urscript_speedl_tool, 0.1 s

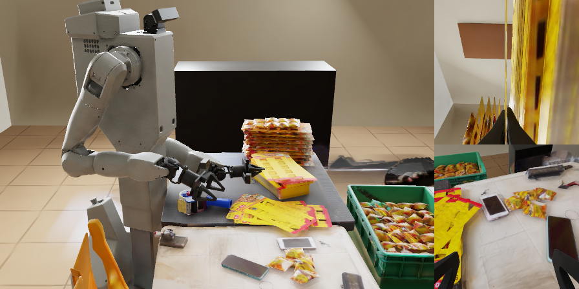R 3 743 1501, 88 35 -31, -34 1 -94, 89. L 214 830 1934, 99 -1 15, 1 100 -1, 2. Camera 922, 0 34 94, 100 0 0

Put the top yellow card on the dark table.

speedl(in_tool([0.000, 0.000, 0.000, 0.00, 0.00, 0.00]), a=5) # right
rq_move(2) # right
speedl(in_tool([-0.003, -0.020, -0.012, 0.00, 0.00, 0.00]), a=5) # left
rq_move(255) # left
